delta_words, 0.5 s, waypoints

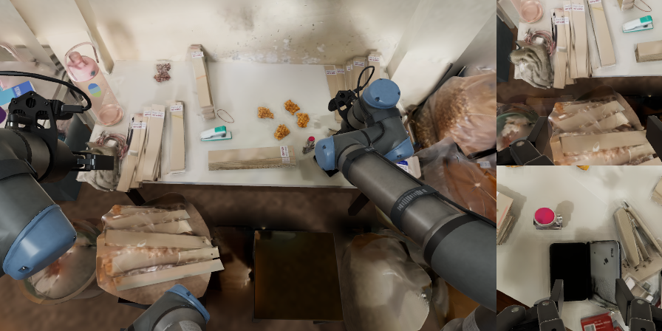R 312 816 562, -2 97 24, 85 -10 51, 50. L -323 527 306, -1 88 48, 100 3 -3, 88. Camera 958, 1 87 49, 100 -1 0

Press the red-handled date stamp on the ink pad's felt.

R left 10 up 9 near 6 tipnear 1 ccw 1 tipleft 6 open 1
